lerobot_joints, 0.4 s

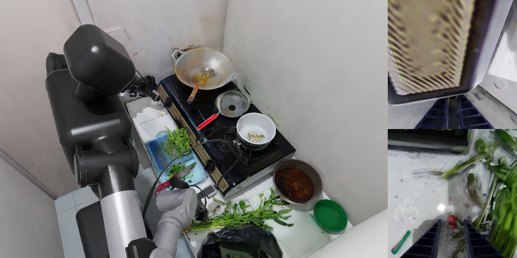R joints 11 -79 27 -137 -25 53 -34, 241 -314 13, 43 5 -90, 12 -99 0, 33. L joints 22 38 -5 -130 -6 57 135, 331 402 49, 69 27 -68, -68 -11 -73, 14. Camera 47 -612 1081, 27 52 -81, 89 -46 0
{"right_j1.pos": 11.1, "right_j2.pos": -78.9, "right_j3.pos": 27.4, "right_j4.pos": -136.9, "right_j5.pos": -24.9, "right_j6.pos": 52.7, "right_j7.pos": -34.1, "right_grip.pos": 32, "left_j1.pos": 22.0, "left_j2.pos": 38.1, "left_j3.pos": -4.6, "left_j4.pos": -130.0, "left_j5.pos": -6.4, "left_j6.pos": 57.1, "left_j7.pos": 134.6, "left_grip.pos": 13}

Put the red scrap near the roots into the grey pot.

{"right_j1.pos": 11.2, "right_j2.pos": -78.7, "right_j3.pos": 27.5, "right_j4.pos": -136.8, "right_j5.pos": -24.5, "right_j6.pos": 52.6, "right_j7.pos": -34.1, "right_grip.pos": 16, "left_j1.pos": 18.8, "left_j2.pos": 39.2, "left_j3.pos": -6.8, "left_j4.pos": -126.5, "left_j5.pos": -7.1, "left_j6.pos": 56.7, "left_j7.pos": 132.4, "left_grip.pos": 7}
